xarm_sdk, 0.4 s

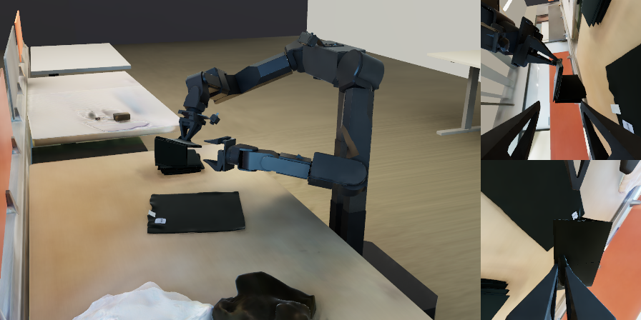R 545 -30 213, 43 39 -82, 60 55 58, 9. L 503 93 206, 64 -76 -1, 9 9 -99, 62. Camera 985 1751 802, -32 -88 -34, -94 34 0
right.set_servo_cartesian([545.3, -30.3, 212.9, 144.7, -0.2, 132.3])
right.set_gripper_position(76)
left.set_servo_cartesian([502.8, 93.0, 206.1, -90.6, 7.6, -140.0])
left.set_gripper_position(531)

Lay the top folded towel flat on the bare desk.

right.set_gripper_position(0)
left.set_servo_cartesian([527.6, 56.8, 212.6, -91.4, 13.5, -140.2])
left.set_gripper_position(434)
